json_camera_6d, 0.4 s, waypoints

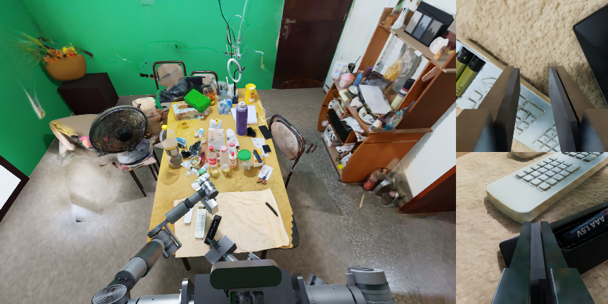R -107 495 1204, -62 -21 76, 72 -53 45, 0. L -116 348 1294, 1 66 75, 63 58 -52, 16. Camera 1266, -2 -66 -75
{"right": {"position": [-0.107, 0.495, 1.204], "rotation": [-0.310, -0.821, -0.479, 0.720, -0.532, 0.445], "gripper": 0.000}, "left": {"position": [-0.116, 0.348, 1.294], "rotation": [0.775, -0.480, 0.410, 0.632, 0.578, -0.517], "gripper": 0.016}}

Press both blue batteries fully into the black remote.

{"right": {"position": [-0.108, 0.495, 1.204], "rotation": [-0.316, -0.826, -0.468, 0.722, -0.529, 0.446], "gripper": 0.000}, "left": {"position": [-0.094, 0.361, 1.279], "rotation": [0.530, -0.643, 0.553, 0.848, 0.389, -0.361], "gripper": 0.016}}
